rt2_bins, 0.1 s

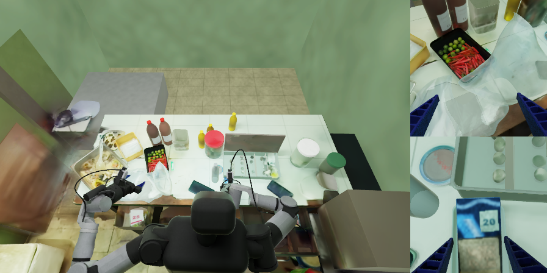R 389 -136 45, 58 4 -81, 8 -100 0, 67. L 336 413 250, 74 -32 -59, -38 -92 3, 103. Camera -116 -18 1337, 57 3 -82, 3 -100 -2

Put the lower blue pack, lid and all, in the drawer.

0 129 128 129 128 127 127 91 128 128 128 128 128 128 0
